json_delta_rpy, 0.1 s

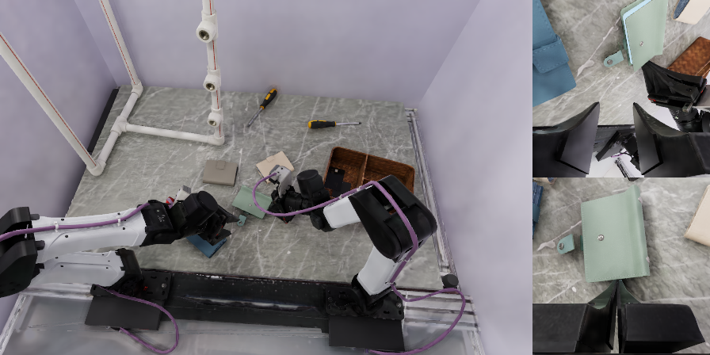R 250 -45 19, 30 79 -54, 87 -46 -19, 0. L 164 62 86, 51 -37 -78, 63 -45 63, 44. Camera -180 -46 910, 52 2 -85, 7 -100 2

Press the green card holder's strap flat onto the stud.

{"right": {"position": {"x": -0.7, "y": -0.4, "z": -0.6}, "rotation": {"roll": -0.1, "pitch": 0.1, "yaw": -0.1}}}
